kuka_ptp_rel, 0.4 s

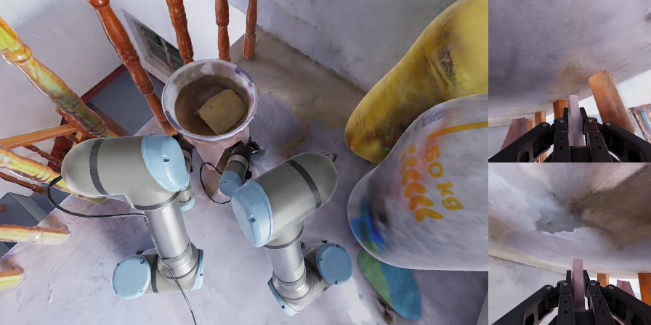R joints 118 -56 133 -214 -128 -163, 497 -73 78, 78 -26 -57, 19 97 -18, 20. L joints -88 -123 -144 54 91 -169, 531 192 83, 82 5 -56, 5 98 17, 21. Camera 71 5 992, 33 -6 -94, -6 -100 5

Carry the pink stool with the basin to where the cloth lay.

R: PTP_REL {A1 2.54, A2 1.17, A3 -0.26, A4 -0.27, A5 -1.00, A6 1.28}
R: GRIP(0.4)
L: PTP_REL {A1 3.11, A2 -1.94, A3 -2.93, A4 5.03, A5 -1.75, A6 1.15}
L: GRIP(0.1)
